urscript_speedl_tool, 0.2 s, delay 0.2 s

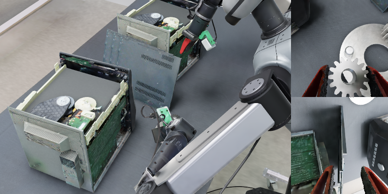R 147 742 1070, -39 91 -12, -54 -34 -77, 32. L 60 957 838, -23 74 63, 94 0 35, 42. Camera 1015, 0 68 73, 100 0 0

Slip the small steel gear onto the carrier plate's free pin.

speedl(in_tool([0.008, 0.000, 0.001, 0.01, 0.01, -0.01]), a=5) # right
rq_move(168) # right
speedl(in_tool([-0.003, 0.000, -0.002, 0.00, 0.00, 0.00]), a=5) # left
rq_move(255) # left
